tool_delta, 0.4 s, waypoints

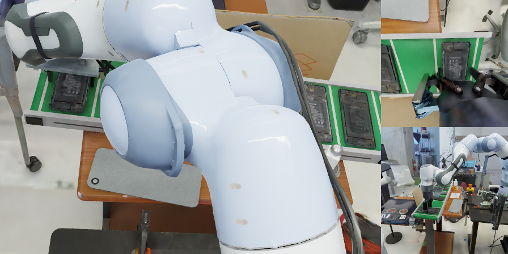R -139 847 670, 0 100 0, -100 0 3, 88. Camera 893, 13 82 56, 99 -15 0

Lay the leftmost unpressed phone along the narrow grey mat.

R499493474501500500500
